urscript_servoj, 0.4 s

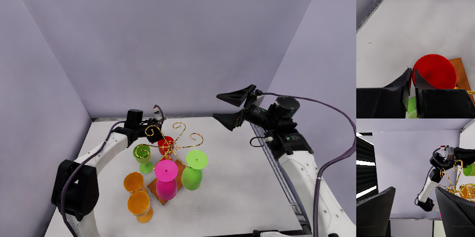R joints -1 75 81 -4 -48 91, 352 -151 466, 66 75 1, 1 0 -100, 78. L joints -18 110 88 -16 37 21, 460 61 174, 42 -76 -50, -86 -51 5, 5. Camera -51 6 831, 69 -3 -72, -5 -100 0
servoj([-0.0093, 1.3176, 1.4078, -0.0725, -0.8378, 1.5823]) # right
rq_move(2) # right
servoj([-0.3096, 1.9285, 1.5354, -0.2718, 0.6473, 0.3744]) # left
rq_move(240) # left

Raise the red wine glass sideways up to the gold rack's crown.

rq_move(0) # right
servoj([-0.3096, 1.8895, 1.5555, -0.2454, 0.6500, 0.3689]) # left
rq_move(255) # left
